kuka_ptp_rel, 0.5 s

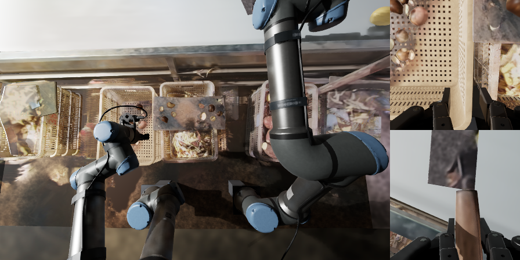R joints -83 -130 -40 -81 96 -17, 848 -279 623, 31 13 -94, 40 -91 0, 30. L joints -62 -77 -134 -59 90 25, 358 317 395, -1 -1 -100, 4 -100 1, 36. Camera 308 3 1171, 12 3 -99, 0 -100 -3

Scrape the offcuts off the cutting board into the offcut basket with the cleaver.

R: PTP_REL {A1 0.53, A2 1.41, A3 -2.46, A4 1.80, A5 -0.11, A6 -1.60}
R: GRIP(0.3)
L: GRIP(35.7)
